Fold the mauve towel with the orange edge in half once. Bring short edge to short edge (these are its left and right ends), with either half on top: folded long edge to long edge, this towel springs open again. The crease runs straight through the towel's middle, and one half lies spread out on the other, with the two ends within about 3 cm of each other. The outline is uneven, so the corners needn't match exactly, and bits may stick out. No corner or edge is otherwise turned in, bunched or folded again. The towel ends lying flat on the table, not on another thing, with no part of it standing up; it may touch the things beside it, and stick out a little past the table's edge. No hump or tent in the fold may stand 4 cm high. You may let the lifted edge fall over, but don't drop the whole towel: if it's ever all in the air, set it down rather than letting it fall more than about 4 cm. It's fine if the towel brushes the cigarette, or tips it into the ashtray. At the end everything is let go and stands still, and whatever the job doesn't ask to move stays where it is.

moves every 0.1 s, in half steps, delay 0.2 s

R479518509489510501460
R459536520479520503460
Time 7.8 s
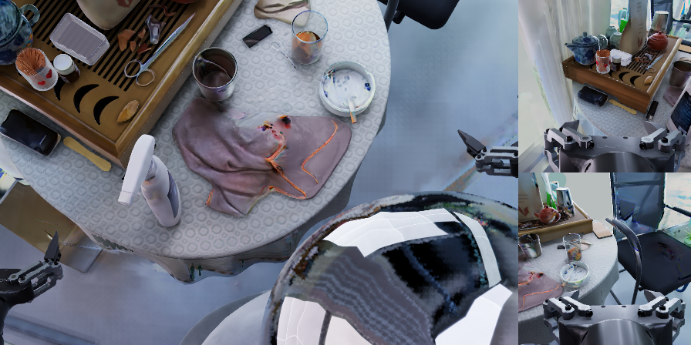C575 R582713332461558572587498549102e601681192 L421717292502561580600500498101e435641149

R439534525476522506460e736376576
R440558509464524503465e755366631
R432574500456528503477e707408676
R429582493452530500487e652462698
R429582487451532499500e591512699
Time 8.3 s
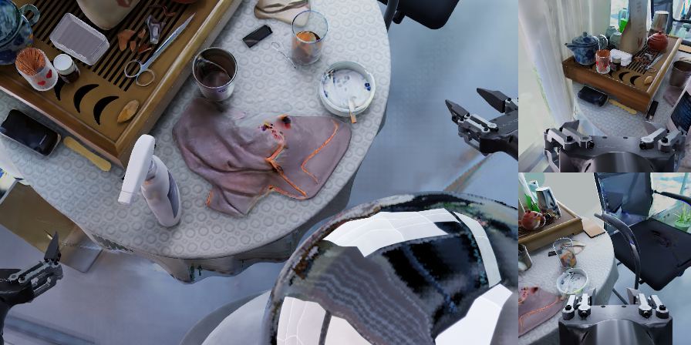C575 R574717340469564570594507535046e624672203 L421717292502561580600500498101e435641149

R431574486453530498500e534556683
R433562486455528498500e486586658
R436544493463526500500e455594635
R436526499470524502500e443584611
R439520496474524503500
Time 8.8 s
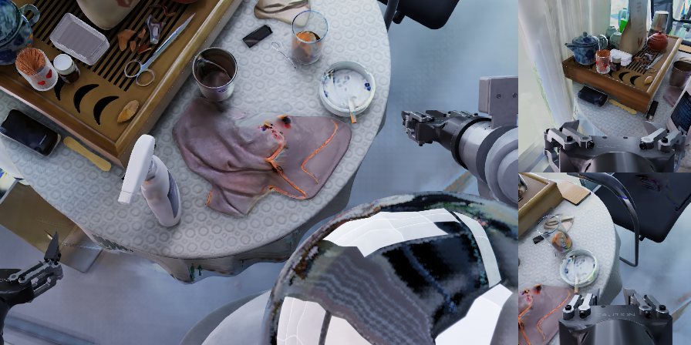C575 R560731338483584551599516506039e637678237 L421717292502561580600500498101e435641149

R444518491476524504500
R442518484474524505500e507478635
R447518480474524503500e555412681
R469516483478522498500
R478510490488510499500
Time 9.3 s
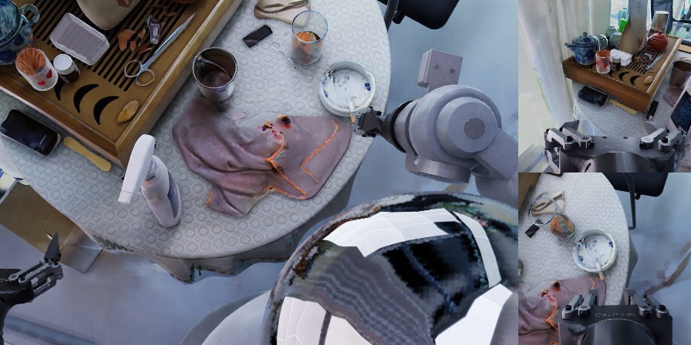C575 R544737334488595530596519478039e627689263 L421717292502561580600500498101e435641149

R482508491488510499500e499462566
R480510480484516500500e496462567
R481508487485514500500
R488506492492508500500
R489508493494506500500
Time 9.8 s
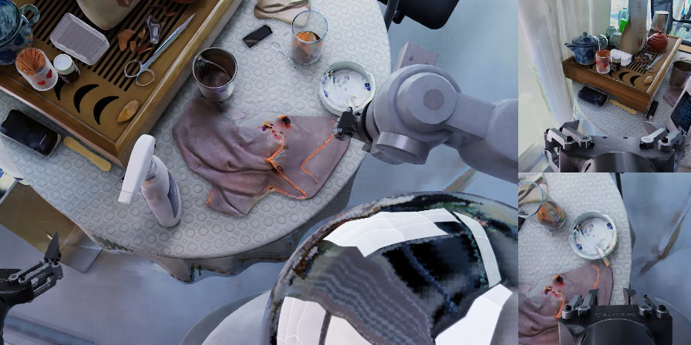C575 R538740330491598518592515463039e630676287 L421717292502561580600500498101e435641149

R490508489491508502500e497480526
R491508487491508502500e500476531
R497504497494506498500
R493504494494504500500
R492504492494506500500e498480522
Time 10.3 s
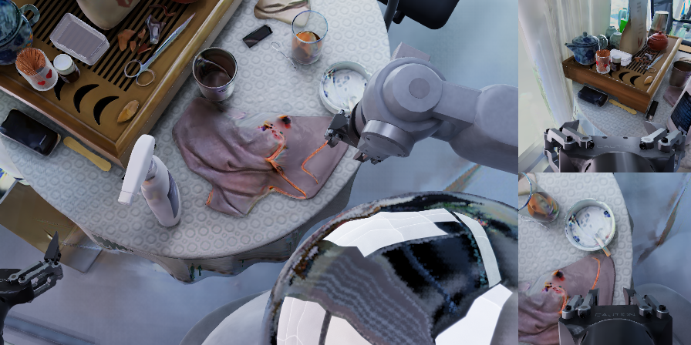C575 R535742326491599510589513455039e629673294 L421717292502561580600500498101e435641149

R494504492494506500500e501472527
R496504499496504499500
hold
Re502492507
Re503490505
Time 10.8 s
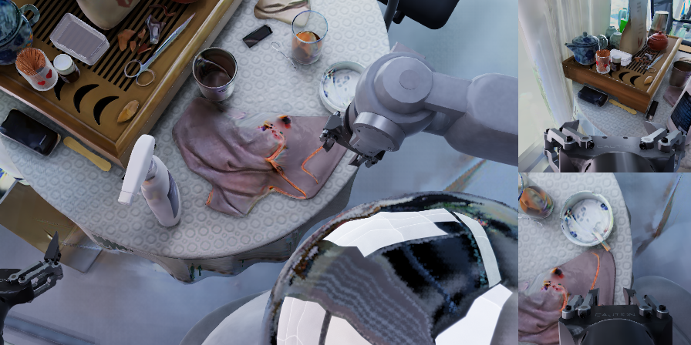C575 R533743325491599506587511451039e628670298 L421717292502561580600500498101e435641149

hold
hold
hold
R502512501
R503520503
R504524501500502500500e506482508
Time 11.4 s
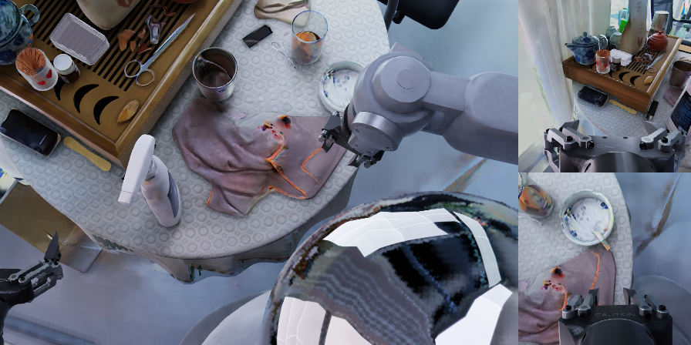C575 R533743325491599506586511451039e628669299 L421717292502561580600500498101e435641149

R504518501e507476514
R506514502
R501510502
R500510500
R500512500e501484513
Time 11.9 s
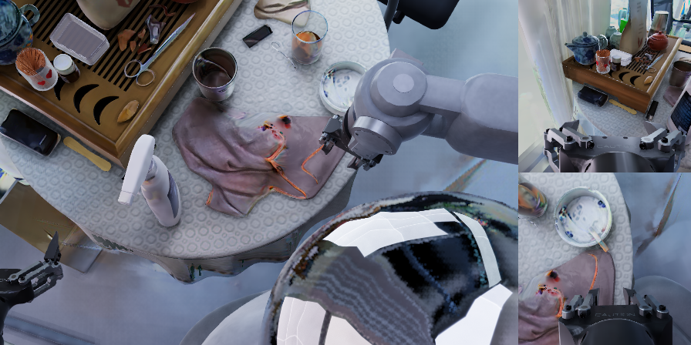C575 R534747325491599506586511450039e629666300 L421717292502561580600500498101e435641149

R501514498e500482515
R503508503
R500504500500500500462
R500500500500500500461
R500500500500500500473
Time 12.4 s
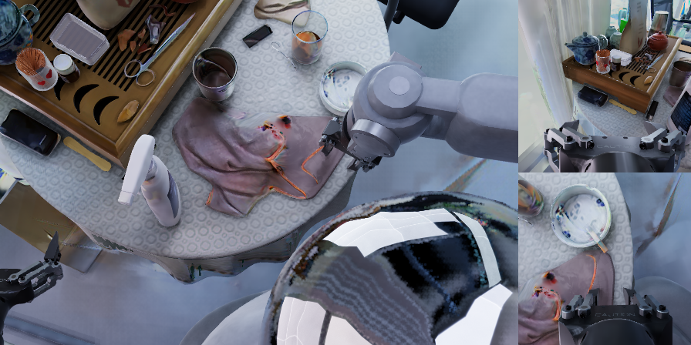C575 R534750325491599506586511450033e629664302 L421717292502561580600500498101e435641149

R501500498500500500492
R501500498500500500492
R500500500500500500492
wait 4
R498494491500504500492
R496488484500508500492
R490446489510502501492
R488408499523494500492
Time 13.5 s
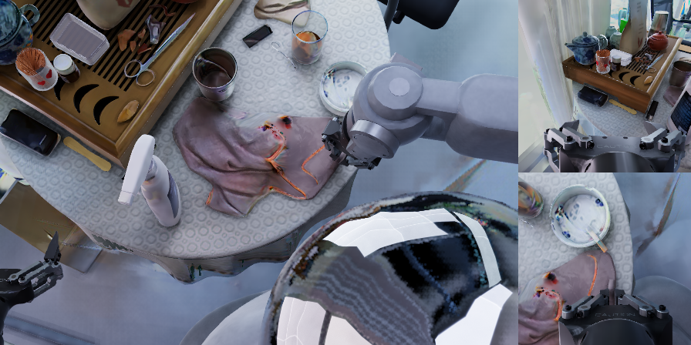C575 R534749325491599506585511448009e628664302 L421717292502561580600500498101e435641149

R465392507528486503492e493464533
R448398509528482505492e477466546
R430412512525476507492
R418424511521474508492
R420450512514474508492
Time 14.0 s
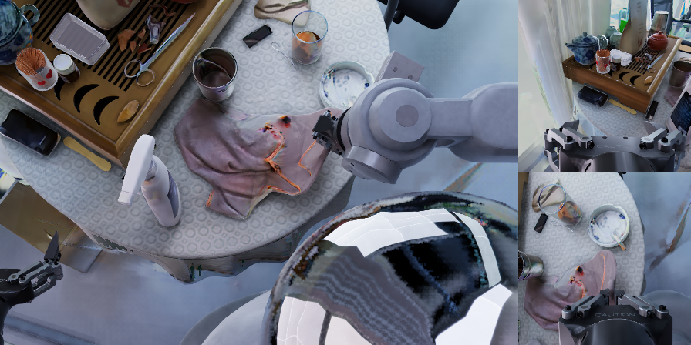C575 R528730325489597523587520456009e627659307 L421717292502561580600500498101e435641149

R425468511510474509492e459476543
R430478512507478506492e464468542
R432488515505476505492
R428500514502474507492
R439506512500478506492
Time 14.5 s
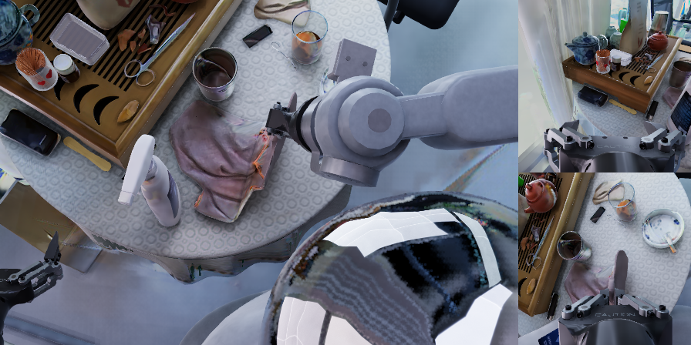C575 R507718328475592530593531481009e615655319 L421717292502561580600500498101e435641149

R437514510494478507492e471490521
R435524511490474506492e470492521
R456520517493482502492
R461528514489484501492
R450538509484478504492
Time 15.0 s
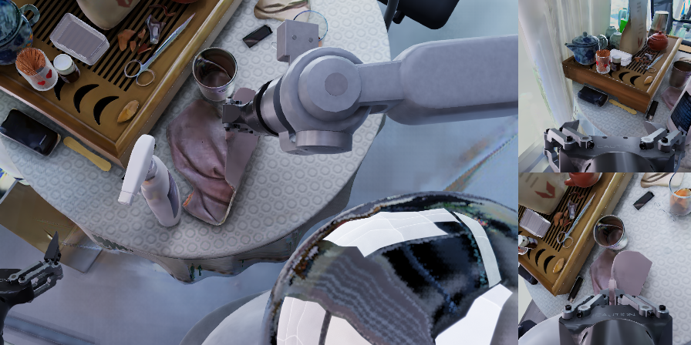C575 R490721330464591519593537501009e608655323 L421717292502561580600500498101e435641149

R460532512489484503492
R470542513491486502492
R465552507489482501492e469542494
R468560510487484501492e465550493
R481536507492492500492
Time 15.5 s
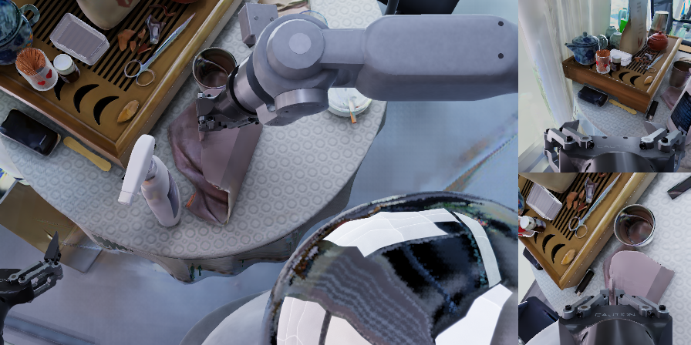C575 R480729331459591503591540514009e602658325 L421717292502561580600500498101e435641149

R492532508496496499492
R493534502496496501492
R495538503e491528487
R499534504498498499492e493526488
R496524499498496499492
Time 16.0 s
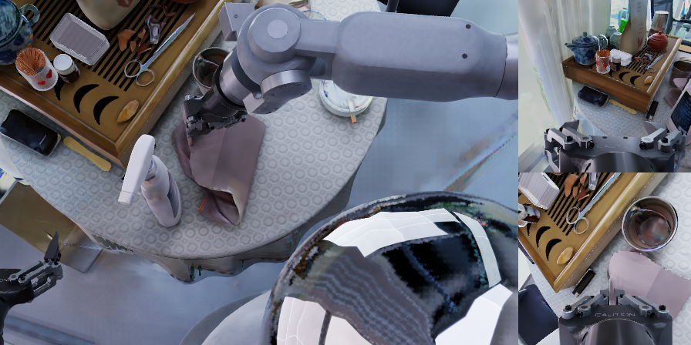C575 R475738332458591495589542518009e596664324 L421717292502561580600500498101e435641149

R496518501
R498516501498498499492
R498514501
R498514501
R498514499499498502492
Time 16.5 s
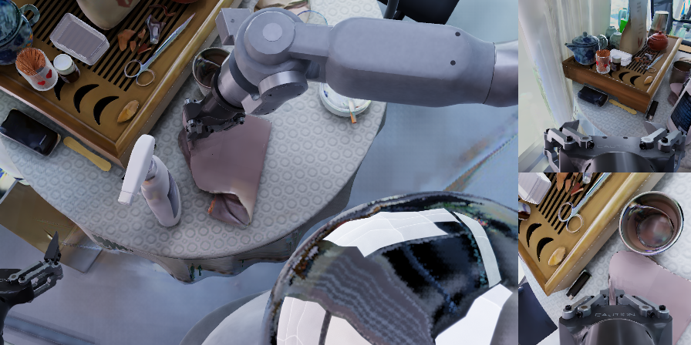C575 R475743333458591493589542519009e595668323 L421717292502561580600500498101e435641149

R498514499
R500510500
R500504500
hold
hold
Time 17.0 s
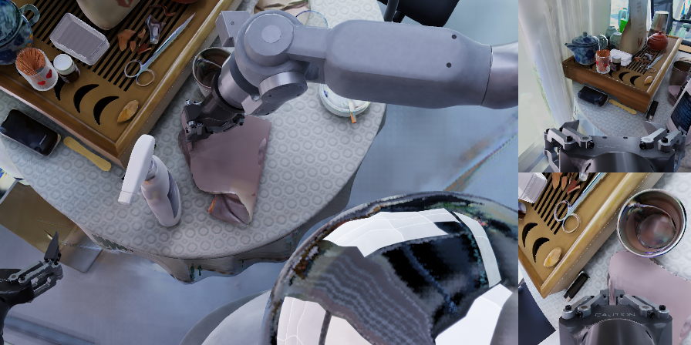C575 R474746333458590492588543520009e594669322 L421717292502561580600500498101e435641149

R500502500498498499522
R500502500498498499522
R499500502500500500519
R500498500500500500506
hold
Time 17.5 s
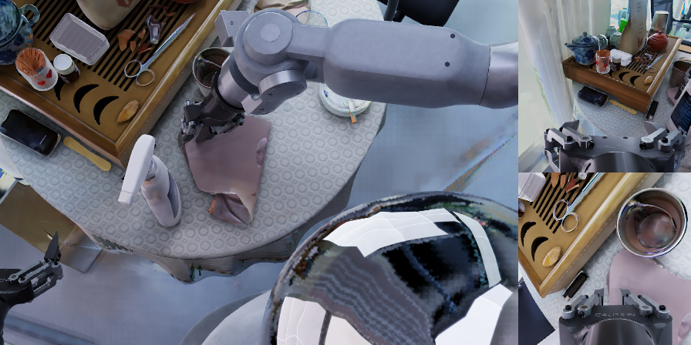C575 R474746333458590491588543520026e594669322 L421717292502561580600500498101e435641149

hold
hold
R515460500500500500515
R530420498500500500515
R542400497502500501511
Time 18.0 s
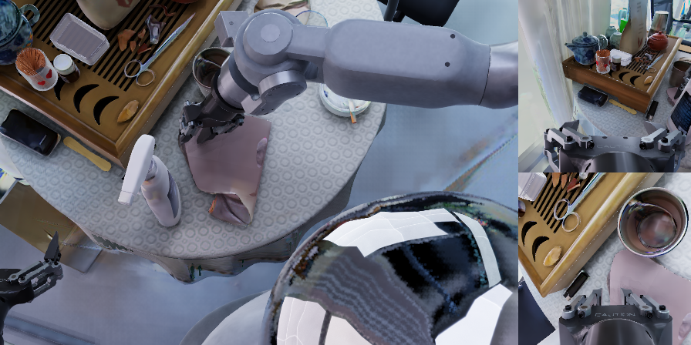C575 R475745332458590490588543520031e595668322 L421717292502561580600500498101e435641149

R550406491e555476488
R563416488e563480480
R568420485
R542454489
R511482497
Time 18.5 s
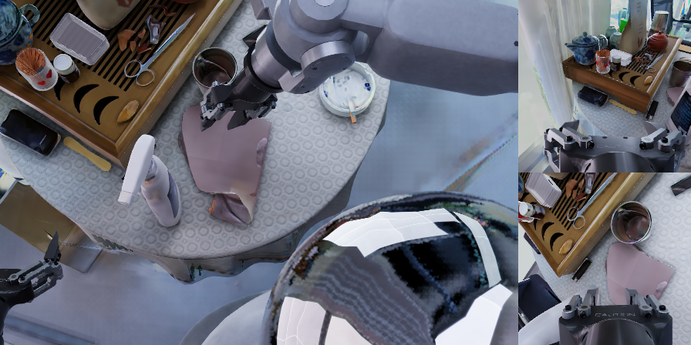C575 R488724330458590490588543519043e607661321 L421717292502561580600500498101e435641149

hold
hold
hold
hold
hold
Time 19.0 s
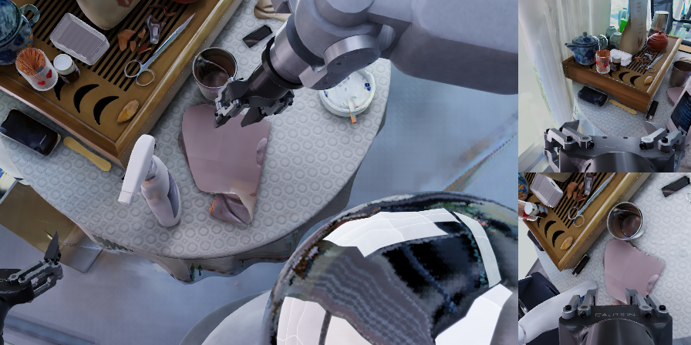C575 R491719330458590491588543520043e611658320 L421717292502561580600500498101e435641149

hold
hold
hold
hold
hold
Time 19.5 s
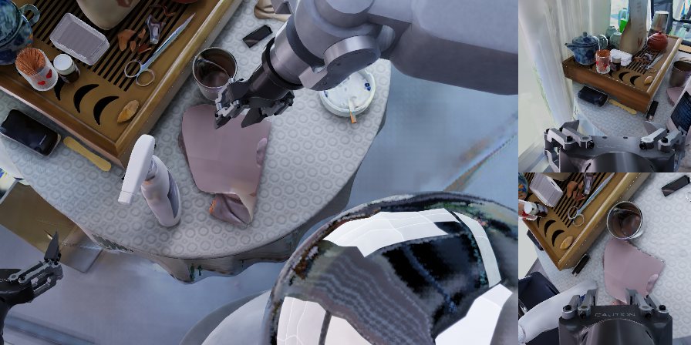C575 R491719330458590491588543520043e611659320 L421717292502561580600500498101e435641149

hold
hold
hold
hold
hold
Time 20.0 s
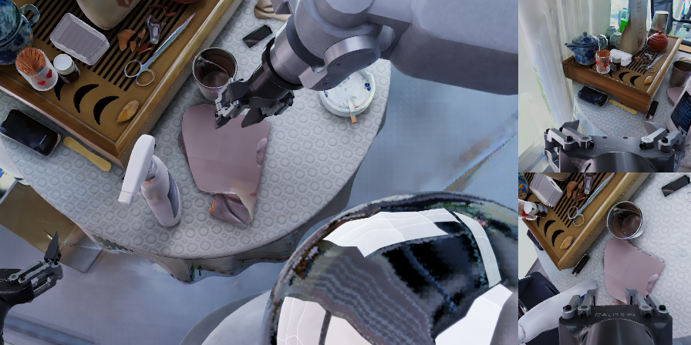C575 R491719330458590491588543520043e611659320 L421717292502561580600500498101e435641149

done
